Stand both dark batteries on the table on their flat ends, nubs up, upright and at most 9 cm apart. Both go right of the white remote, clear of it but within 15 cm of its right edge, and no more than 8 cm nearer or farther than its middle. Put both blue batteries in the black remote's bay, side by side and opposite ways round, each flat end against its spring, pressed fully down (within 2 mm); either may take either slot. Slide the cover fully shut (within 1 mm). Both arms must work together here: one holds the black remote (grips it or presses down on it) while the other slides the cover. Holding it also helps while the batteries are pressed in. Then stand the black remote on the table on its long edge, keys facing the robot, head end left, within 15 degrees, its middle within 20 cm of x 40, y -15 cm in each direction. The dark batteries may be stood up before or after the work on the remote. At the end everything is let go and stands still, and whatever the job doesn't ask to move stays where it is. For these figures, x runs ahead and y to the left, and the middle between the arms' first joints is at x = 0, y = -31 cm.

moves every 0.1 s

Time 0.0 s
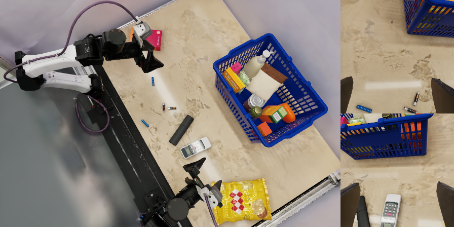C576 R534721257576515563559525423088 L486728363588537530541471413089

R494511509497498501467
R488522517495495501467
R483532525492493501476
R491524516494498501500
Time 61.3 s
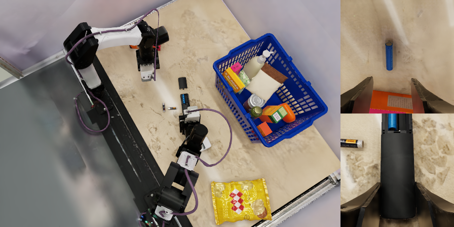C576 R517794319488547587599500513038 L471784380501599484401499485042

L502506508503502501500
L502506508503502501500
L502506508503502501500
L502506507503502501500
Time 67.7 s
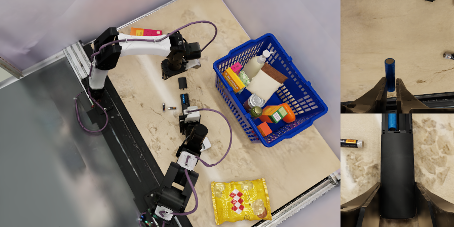C576 R517794319488547587599499513038 L492778360497600497545499411009

L507493501504410499491
L515496490502426499491
L526497479501443498491
L529494480502463496491
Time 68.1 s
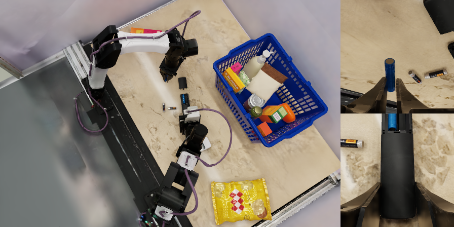C576 R517794319488547587599499513038 L493779358494600496591503458009

L534497474501470496491
L540499471500472496491
L536500477499477496491
L537502474499476497491
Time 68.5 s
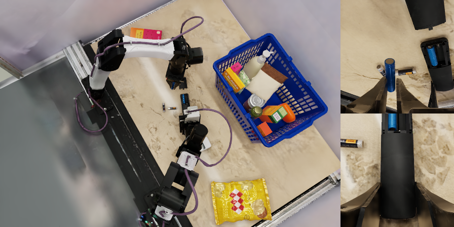C576 R517794319488547587599499513038 L499780351495600494597504477009

L538501474499475496491
L536499478499478496491
L534501477499480496491
L531502480499482496491
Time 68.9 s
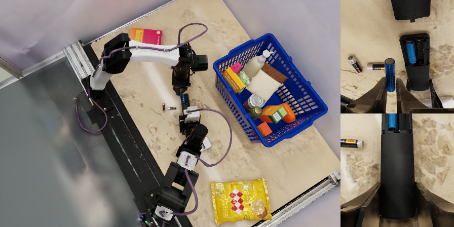C576 R517794319488547587599499513038 L506783343495599490600504497009

L530502482500483496491
L528502483500485496491
L524499488500488495491
L520500493501491495491
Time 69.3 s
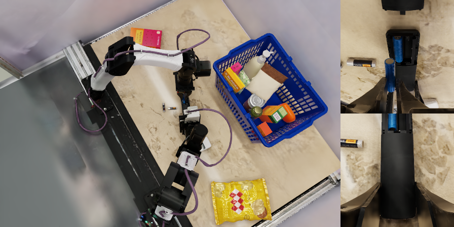C576 R517794319488547587599499513038 L510785339496599488599505509009

L517501496501494495491
L515504497501496495491
L513506497501497496491
L511509496501498497491
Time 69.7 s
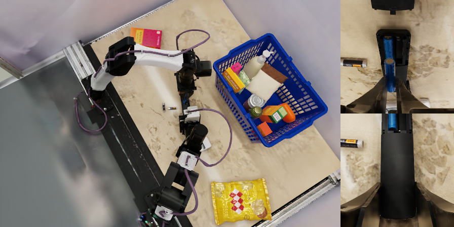C576 R517794319488547587599499513038 L513786339499599488599503513009

L508510496501498498491
L506510496
L505507496
L505503497
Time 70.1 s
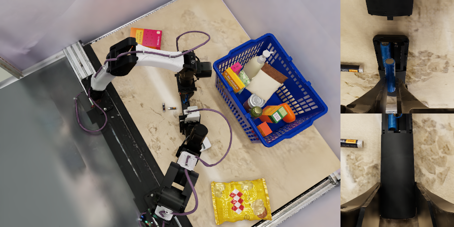C576 R517794319488547587599499513038 L513788339499599488599503513009

L505502497
L505502497
L504502497
L503502499
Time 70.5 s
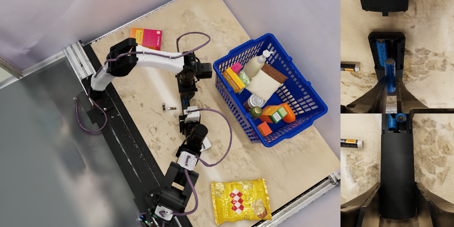C576 R517794319488547587599499513038 L514788337500599488599501514009

L501501501
hold
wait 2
L499503501
L499506501501501500491
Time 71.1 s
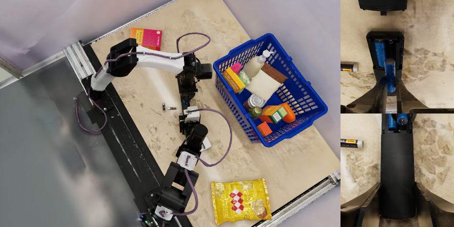C576 R517794319488547587599499513038 L515788337501599488599501514009

L500509501
L501510501
L501509501
L501509502
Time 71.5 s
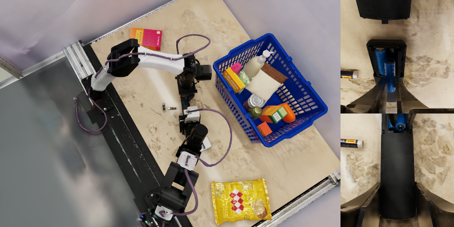C576 R517794319488547587599499513038 L514791337500599488599502514009

L501508503
L501506504
L500505505
L500503505
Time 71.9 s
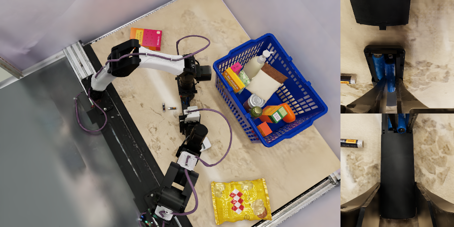C576 R517794319488547587599499514038 L514793337501599488599501514009

L499502505
L499502505
L499502505
L499502505
L499502504
L499502503
L499502503
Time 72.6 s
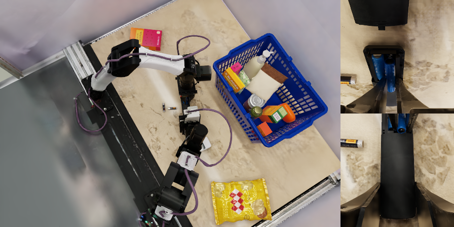C576 R517794319488547587599499514038 L514793337501599488599501513010

L499502503
L499502503
L499502502
L499502502
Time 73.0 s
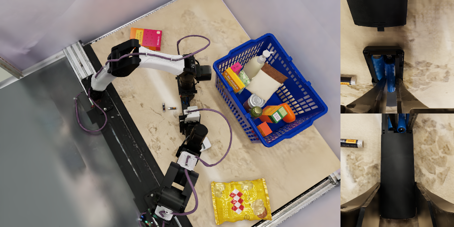C576 R517794319488547587599499514038 L514793337501599488599500513010

L499501502
L499501502
L499501501
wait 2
L499500500500500500514
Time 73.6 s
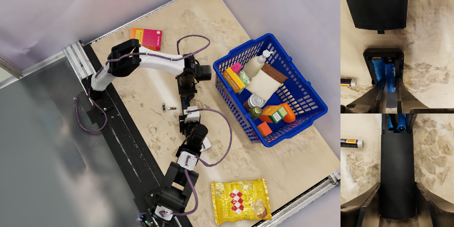C576 R517794319488547587599499514038 L514793338501599489599500513010

L499500500500500500507
L499500500500500500506
L496500499
L496500499
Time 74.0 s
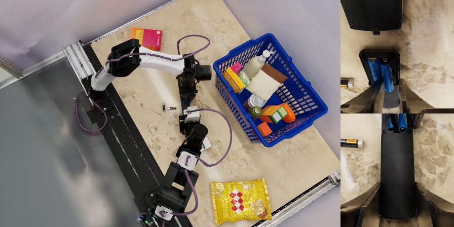C576 R517794319488547587599500514038 L515793338502599489599499513016

L496500499
L496500499
L496500499
L496500499
L497494499
L497489499
L497488495502500502500
L497488492504500502500
L498488490506500502500
L501489489507500501500
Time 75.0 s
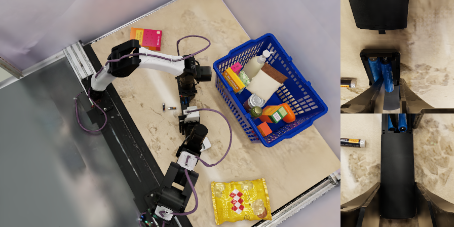C576 R516794319487547587599500515038 L514793338501600491599501514016

L501489487506500501500
L502489484505500501500
L502490483503500500500
L502490484
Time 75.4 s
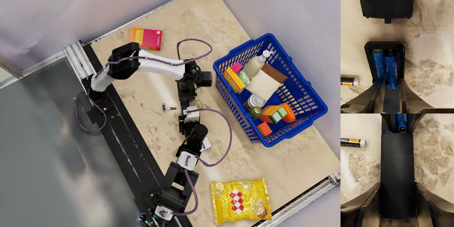C576 R516794319487547587599500515038 L513793337498600499599502513016

L506491488
L506491488
L506491488
L506491488
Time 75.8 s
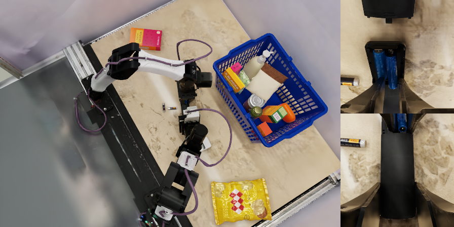C576 R516794319487547587599500515038 L513793337498600501599502514016

L506491488
L506492488
L507493489498501498500
L508494493498500497500
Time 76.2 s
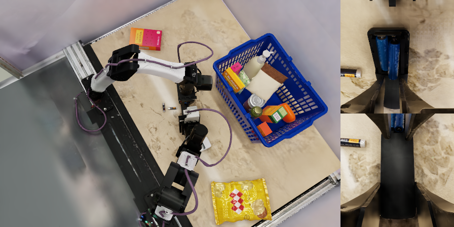C576 R516794319487547587599500515038 L513792334497600501599503512016

L508496500499499497500
L506498504499498498500
L505499504
L505499503
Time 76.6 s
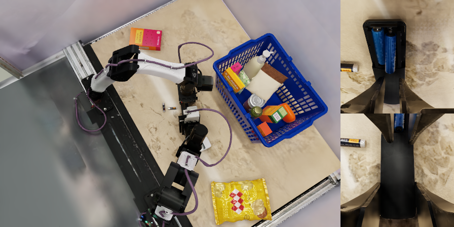C576 R516794319487547587599500515038 L514791332498600499599502512016

L504500503
L503501503
L502501503
L502501502
